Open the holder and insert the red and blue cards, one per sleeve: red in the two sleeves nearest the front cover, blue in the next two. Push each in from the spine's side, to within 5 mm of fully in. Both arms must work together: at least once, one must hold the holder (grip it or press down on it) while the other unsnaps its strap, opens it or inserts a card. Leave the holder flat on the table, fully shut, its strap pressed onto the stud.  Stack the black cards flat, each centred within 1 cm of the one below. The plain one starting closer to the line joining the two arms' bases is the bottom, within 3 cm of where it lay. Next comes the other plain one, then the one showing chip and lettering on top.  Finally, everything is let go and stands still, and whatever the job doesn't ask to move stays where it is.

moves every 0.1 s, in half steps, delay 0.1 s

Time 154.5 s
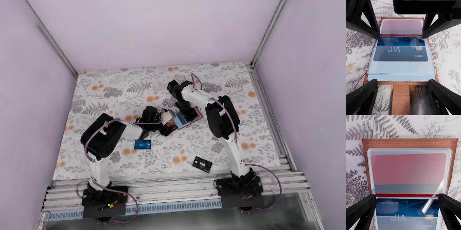C560 R517728376517598508550498413084 L498728365573555540549498413070

R469494477482496532490 L502496507
R469494477475496542490 L500488506
R469492477474496544490 L500484506
R469492477474494547490 L499480504
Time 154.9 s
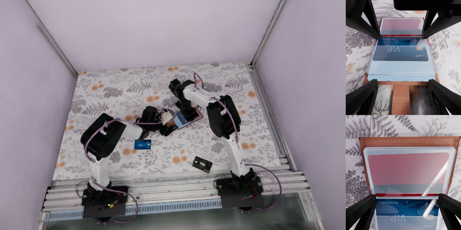C560 R517728376510599504549498413084 L498728365573555540549498413070

R471490479475494545490 L496474504
R474488481474494547490 L494470503
R476488481473494551490 L494470503
R476486481469494555490 L494470503
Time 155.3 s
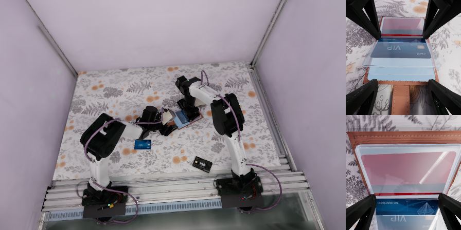C560 R517728376493600494549498413084 L498728365572556540550497413070

R478486483469494558490 L494470503
R479486484467492560490 L496470504
R478486485477492544490 L496470504
R480486487484492529490 L496470504
